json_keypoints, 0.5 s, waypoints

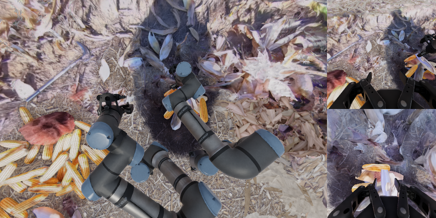R 539 -97 153, 4 -10 -99, 41 -91 11, 59. L 377 268 423, 51 1 -86, -2 -100 -3, 87. Camera 214 93 1144, 17 -6 -98, -8 -100 4
{"right": {"points": [534.0, -84.3, 271.9, 523.2, -61.0, 148.1, 555.5, -132.7, 157.1]}, "left": {"points": [316.4, 265.9, 526.6, 376.3, 214.1, 421.7, 378.0, 321.2, 424.5]}}

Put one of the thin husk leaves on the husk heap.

{"right": {"points": [535.1, -84.5, 220.3, 526.1, -64.5, 95.8, 558.5, -136.3, 107.3]}}
